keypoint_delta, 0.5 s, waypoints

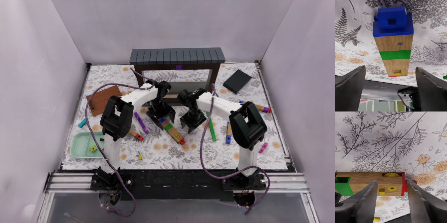R 81 897 435, 0 100 1, 64 0 -77, 39. L -26 897 461, 16 97 -18, 81 -3 58, 67. Camera 949, -2 86 51, 100 2 0

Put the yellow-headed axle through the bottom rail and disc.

R500500500497500503503501496 L451477477502500477467506535
